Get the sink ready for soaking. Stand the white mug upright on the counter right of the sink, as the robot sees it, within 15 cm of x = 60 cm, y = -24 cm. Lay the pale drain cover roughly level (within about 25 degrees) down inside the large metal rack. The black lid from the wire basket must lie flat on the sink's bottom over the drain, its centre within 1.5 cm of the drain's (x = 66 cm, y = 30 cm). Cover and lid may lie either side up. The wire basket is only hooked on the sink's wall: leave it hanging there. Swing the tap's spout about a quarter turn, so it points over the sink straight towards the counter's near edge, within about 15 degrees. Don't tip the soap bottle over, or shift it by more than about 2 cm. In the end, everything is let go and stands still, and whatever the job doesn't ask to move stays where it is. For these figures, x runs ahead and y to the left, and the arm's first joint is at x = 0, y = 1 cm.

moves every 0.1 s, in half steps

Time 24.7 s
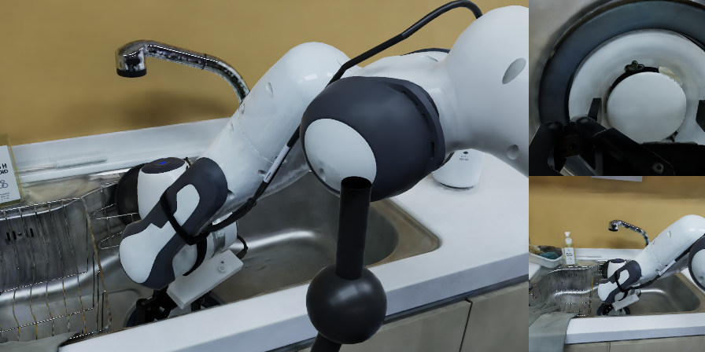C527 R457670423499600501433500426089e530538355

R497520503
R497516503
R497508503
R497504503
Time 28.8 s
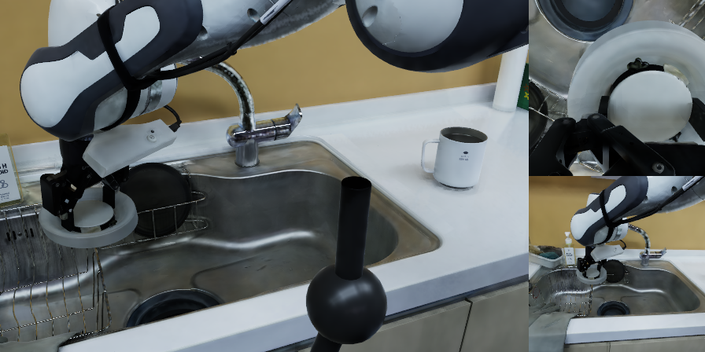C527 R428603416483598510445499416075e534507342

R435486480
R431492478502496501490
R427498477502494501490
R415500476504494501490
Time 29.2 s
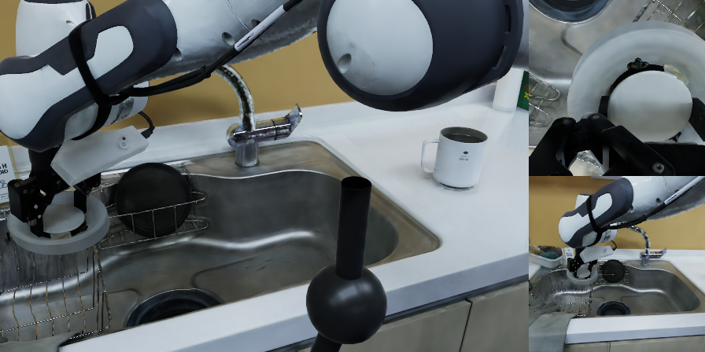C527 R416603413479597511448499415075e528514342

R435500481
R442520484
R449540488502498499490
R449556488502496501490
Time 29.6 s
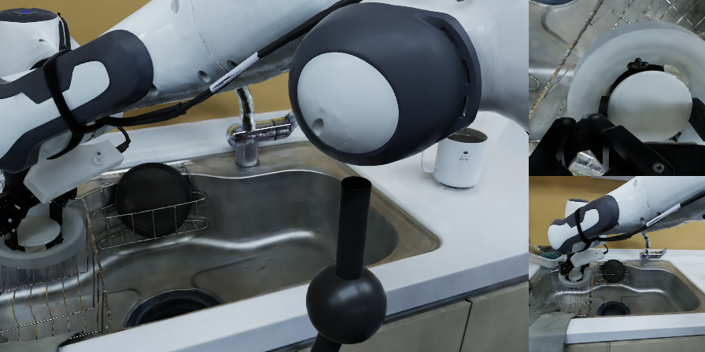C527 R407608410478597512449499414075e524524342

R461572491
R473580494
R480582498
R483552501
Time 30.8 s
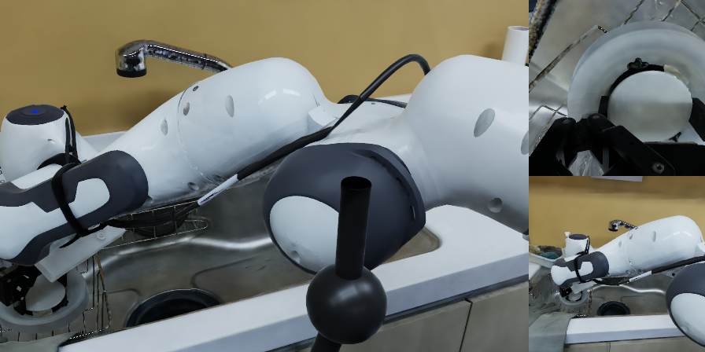C527 R405638409478597511450499414075e520547343

R488504499
R488504499
R488504497
R490506497
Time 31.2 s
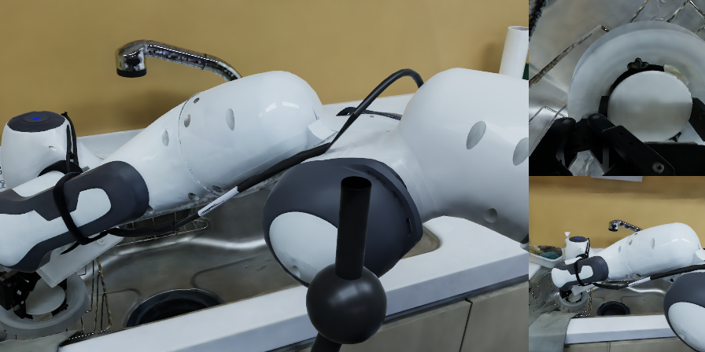C527 R404640410478597512449499414075e520550343

R493502496
R495502495
R496502493
R496502493
R496502493
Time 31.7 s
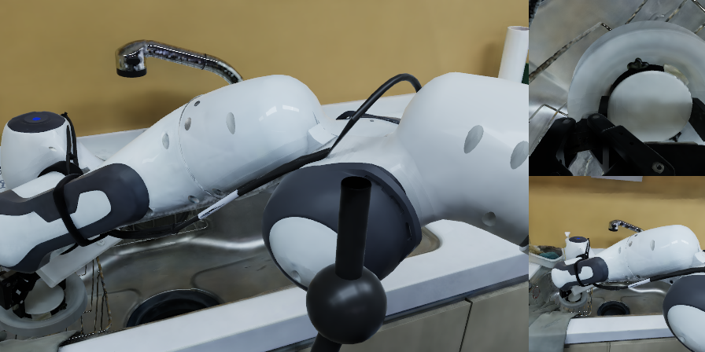C527 R404640410477597512450499414075e520551343

R496502493
R498504493
R500504494
R500502494
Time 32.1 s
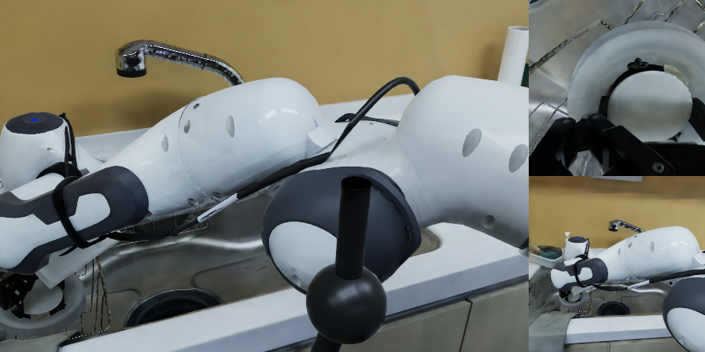C527 R403640410477596513450499413075e520551342

R500502494
R502502494
R502502494
R502502494
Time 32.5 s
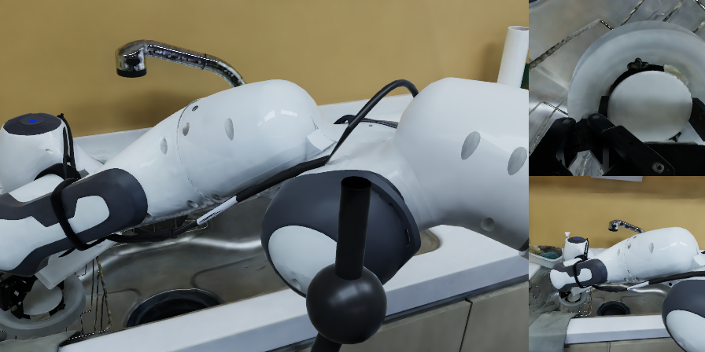C527 R403640410477596513450500413075e520552342

R502502494
R502502494
R503502497
hold
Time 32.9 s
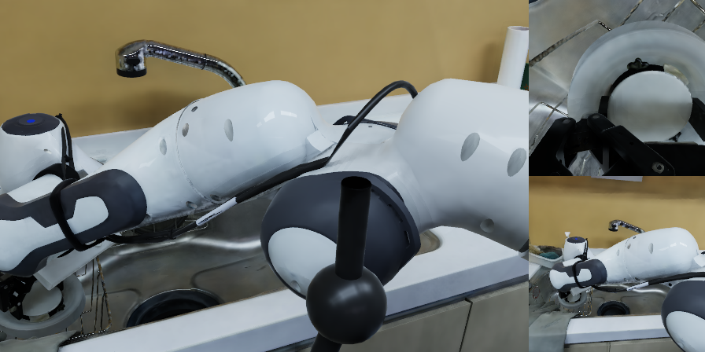C527 R403640409477597513450500413075e519552342

hold
hold
R502500499498502499514
R502500499498502499514
R502500499498502499514
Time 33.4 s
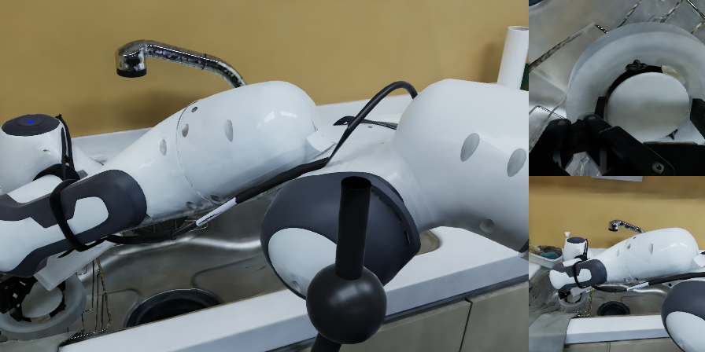C527 R403641409478597513450500413084e519552342

R500496500500500500509
R502444501
R504398499
R509352496
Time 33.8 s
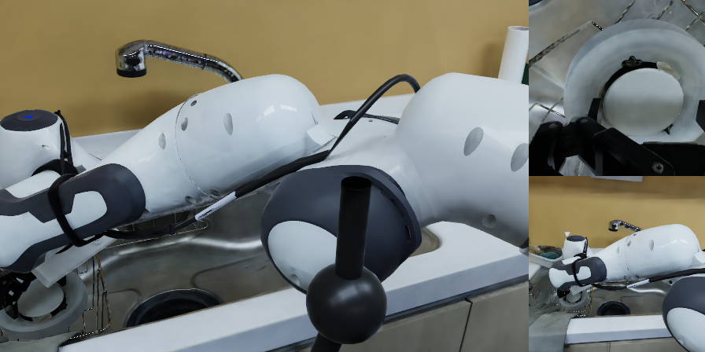C527 R403636409478597513450500413089e519549342

R514322494
R522358490
R532364488
R538366492499498496500
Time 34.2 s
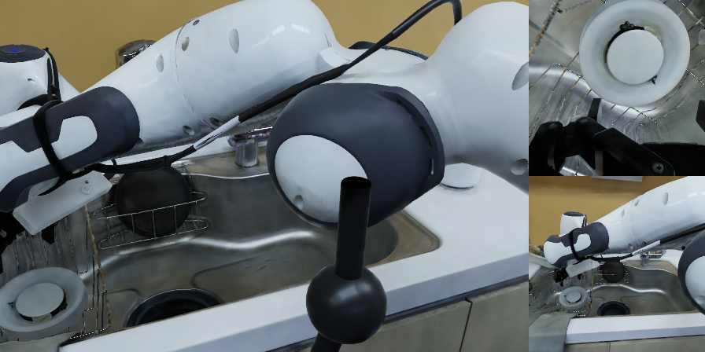C527 R402617409476596513450500413089e520535341

R549386516505494495500
R559402542512488495500
R570422561516482494500
R561450550512484493500
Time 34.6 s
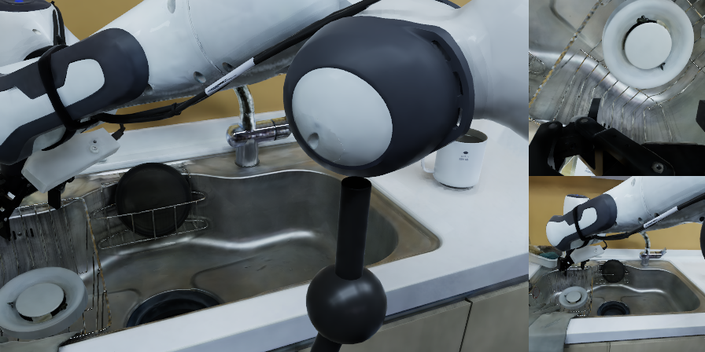C527 R406603413477596516452503412089e523524341

R558468558516482494500
R556478566520480495500
R557482578526476495500
R548482566521480498500
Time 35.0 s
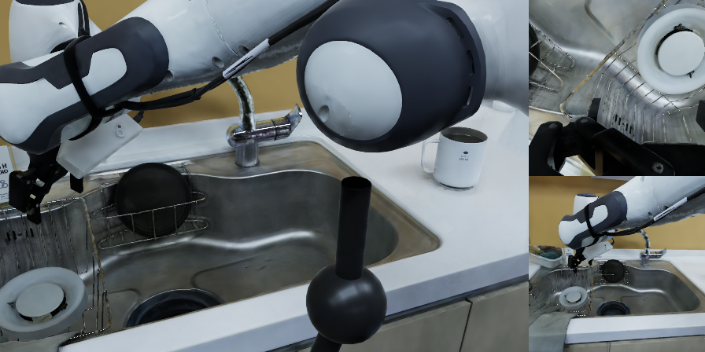C527 R414602424479595521460511409089e527520344

R549480568521480498500
R550478572523478498500
R554476582526476497500
R546476565521478498500
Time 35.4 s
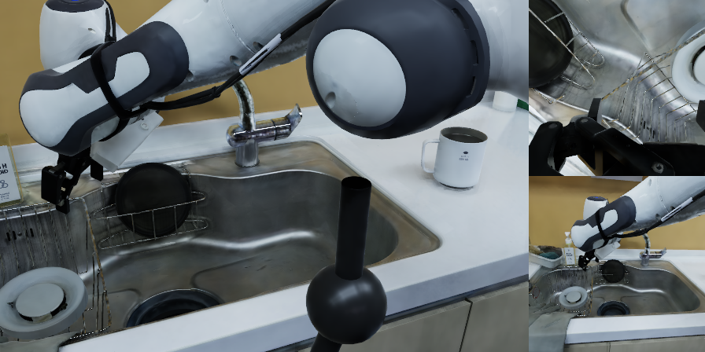C527 R420602434478594527467519408089e529519346

R547476567524478496500
R546476571524476496500
R550476579526474497500
R542476564521478498500
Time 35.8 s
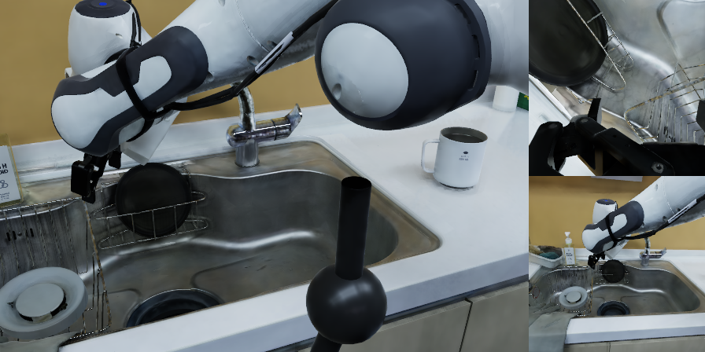C527 R426602445477591533475527407089e531518349

R545476567523478498500
R544478571524476496500
R549478578526474497500
R540478563521478498500
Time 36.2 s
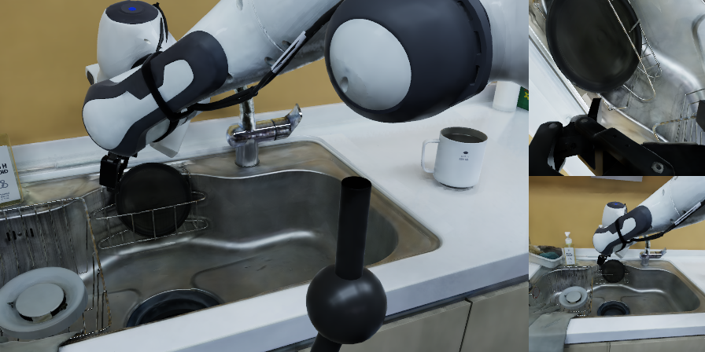C527 R432602454476589538483535408089e534518352

R537488567523478498500
R532500569525476499500
R529508575525476499500
R523508565521478498500
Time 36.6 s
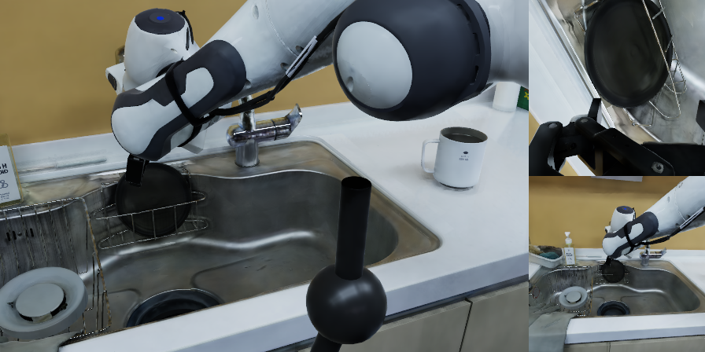C527 R439604465474586544491544410089e536520355

R515514558521480500500
R502510551518482501500
R493508546518482501500
R490506543516484502500
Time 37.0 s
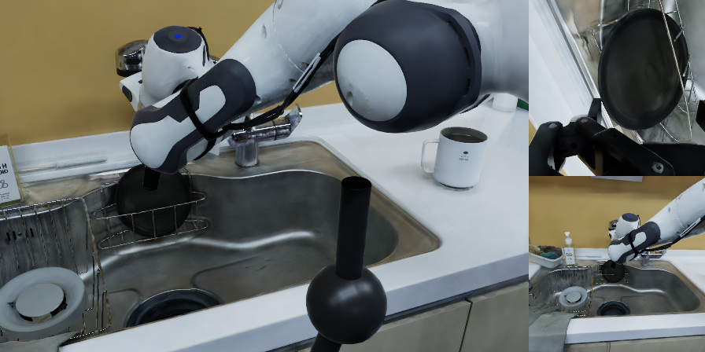C527 R443609471473584547497548412089e538524358

R490502541516486502500
R489496538513488504500
R490492537513488504500
R488490534513488504500
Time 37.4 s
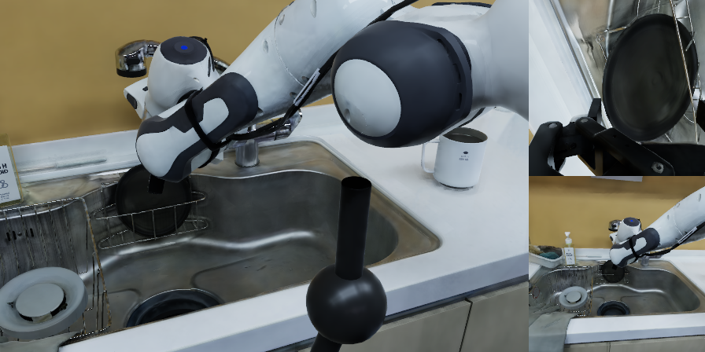C527 R443612474472583548499550414089e538528360

R489490532513488504500
R489492530512490503500
R490490526512490503500
R489484524512490503500
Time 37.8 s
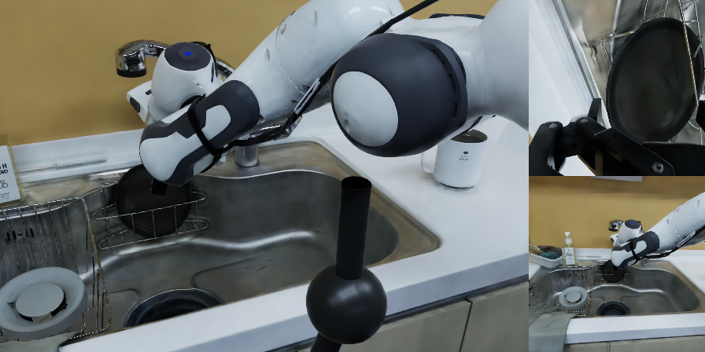C527 R444614476471582549501552414089e538531361

R488480520510492503500
R487478517510492503500
R487478515510492503500
R490480514508492502500
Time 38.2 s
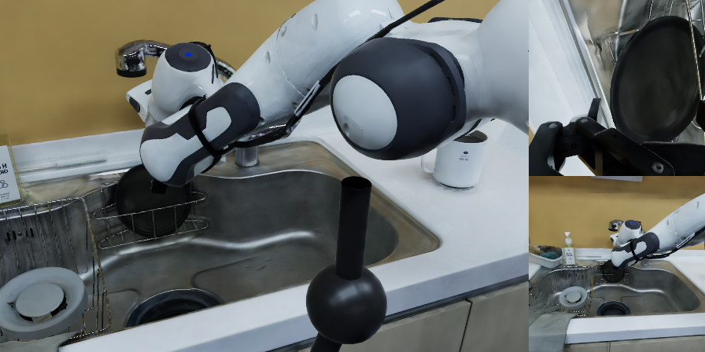C527 R443613477470581550502553415089e538531361

R492484512508494502500
R495490509504496501500
R496496505
hold
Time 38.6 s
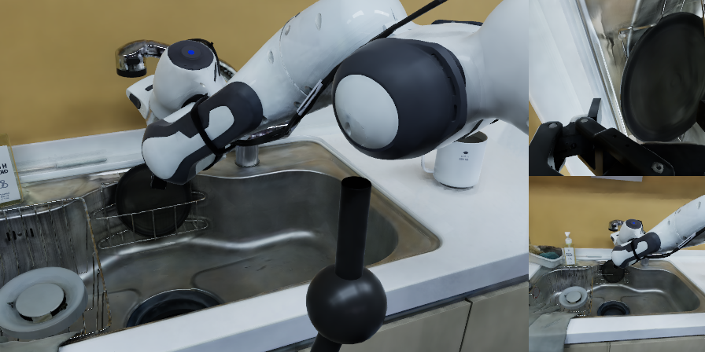C527 R442611478468580552503555417089e539532362

hold
hold
hold
hold
hold
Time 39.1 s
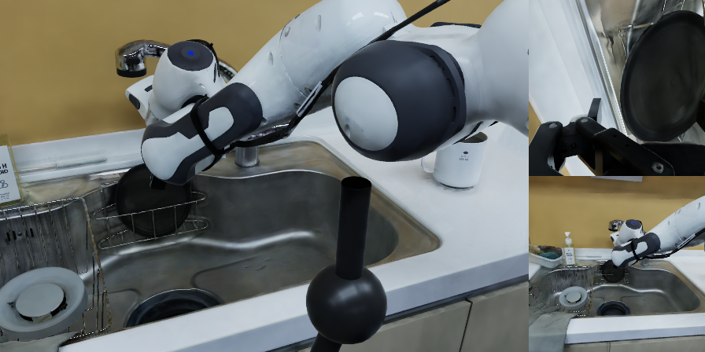C527 R442611478468580552504555417089e538533362

R498512508500500500472
R496524515500500500472
R493536525500500500474
R491544531500502500483
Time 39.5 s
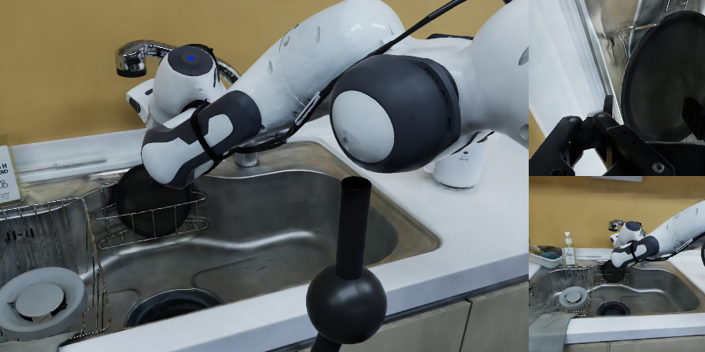C527 R441614480468579552504556417064e538537363

R492540529498502499492
R489534524
R490522512
R492514500
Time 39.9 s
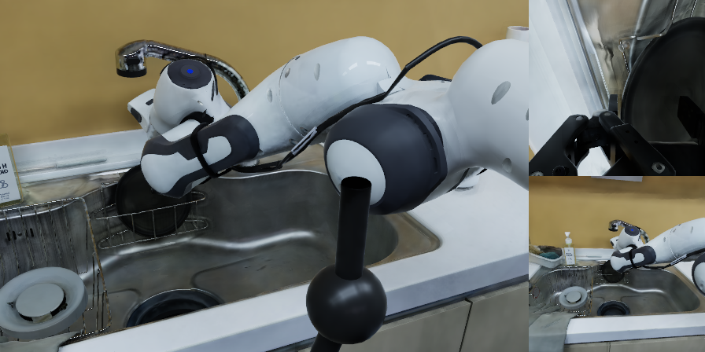C527 R441619483468579553503556418060e538548364

R494512490
R494508484
R500498471490496499500
R506490456484490499500
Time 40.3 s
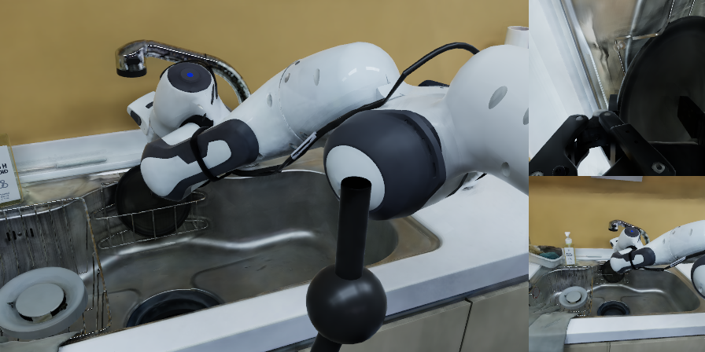C527 R440620483468579552504556417060e538548364

R514484444478486498500
R521480433472484496500
R521484441476488495500
R522486436475488493500
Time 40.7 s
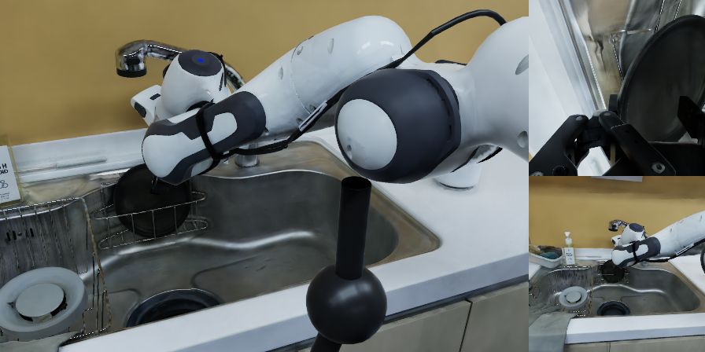C527 R441617479464582544509550414060e541541365

R523492434475488493500
R523496434475488493500
R523500442479492492500
R524502444481492493500
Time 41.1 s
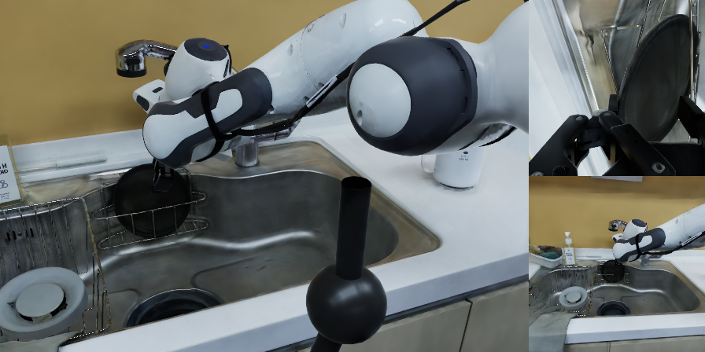C527 R442615475463585538513545412060e543535366

R522504446481492493500
R522506444479492492500
R524506444480492490500
R524504444480492490500
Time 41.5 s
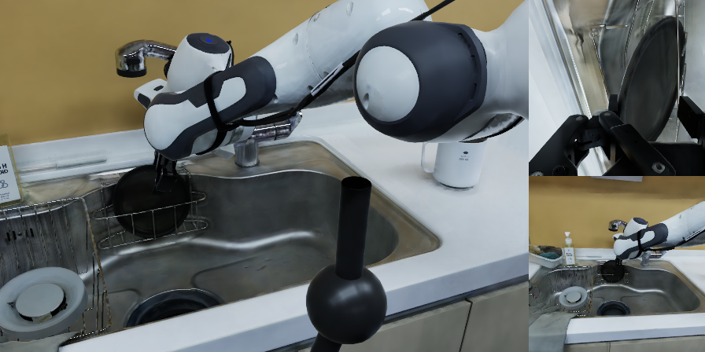C527 R443615472463587533517541410060e544533366

R521504448483494493500
R519502455485496494500
R517502461487496494500
R516502465489498495500
